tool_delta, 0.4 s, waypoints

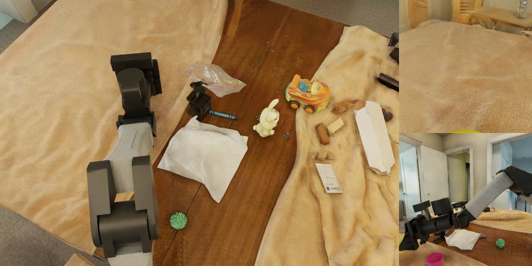R -163 676 542, -11 22 97, 99 0 12, 55. Camera 752, 0 88 47, 100 0 0

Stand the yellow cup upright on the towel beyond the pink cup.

R481496512500500502496
